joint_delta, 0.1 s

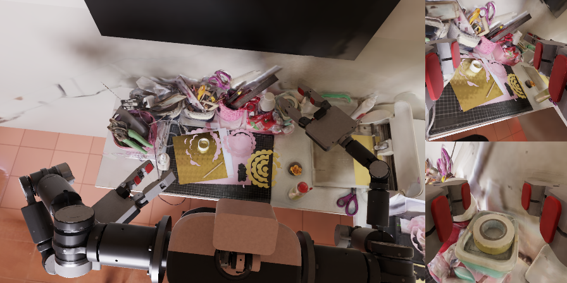R joints -81 82 -89 91 -112 49 -66, 616 -199 202, 72 64 -25, 67 -74 3, 79. L joints -123 -47 77 115 -86 109 -154, 258 252 230, 79 -56 -24, -36 -75 55, 106. Camera 6 58 1296, 33 2 -94, 11 -99 1

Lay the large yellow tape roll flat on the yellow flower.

R479522513472549486418497 L497501501499500502499500
